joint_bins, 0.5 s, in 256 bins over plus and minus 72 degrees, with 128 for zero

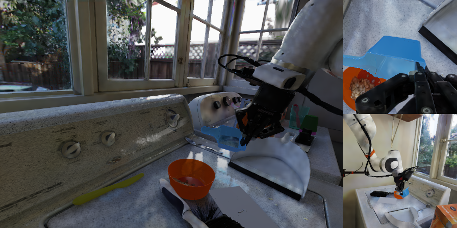R joints 12 11 11 -129 -15 157 -100, 565 248 119, 31 6 -95, -66 -71 -26, 2. Camera 345 668 300, 78 -57 -26, -58 -81 7

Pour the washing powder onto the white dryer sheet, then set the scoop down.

107 143 141 147 165 107 106 0
